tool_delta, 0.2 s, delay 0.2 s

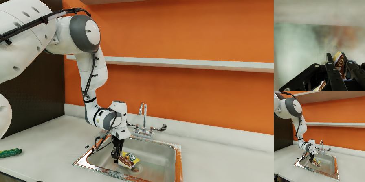R -84 517 695, 0 100 0, 22 0 98, 19. Camera 441, 1 16 99, 100 -6 0

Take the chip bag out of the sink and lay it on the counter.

R499498488500500500481
